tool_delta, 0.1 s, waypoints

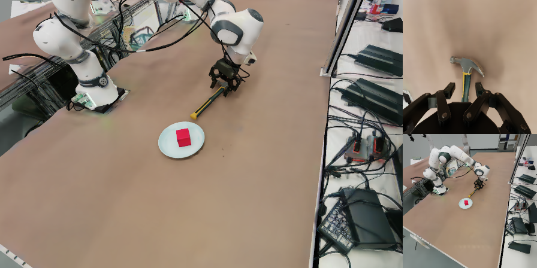R 17 621 811, -37 92 10, 80 37 -48, 54. Camera 646, -8 75 66, 99 11 0

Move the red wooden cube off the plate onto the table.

R497496471499500500509
